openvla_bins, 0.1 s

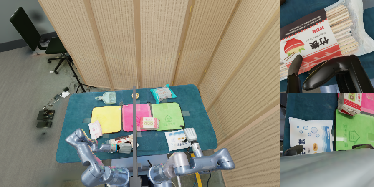R 345 329 1225, -46 25 85, -10 -97 23, 104, tips -13 66 140, -17 158 142, -28 81 97, -43 83 85, -57 80 72. L -114 451 1278, -5 35 94, 98 18 -2, 103, tips 14 63 142, 19 156 142, 37 80 103, 46 81 82, 59 86 68. Camera 1328, -2 -57 -82

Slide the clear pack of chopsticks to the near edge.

128 128 128 128 128 128 255 128 128 128 128 128 128 128 128 128 128 128 128 128 128 128 129 127 129 126 121 116 255 128 128 128 128 128 128 128 128 128 128 128 128 128 128 128
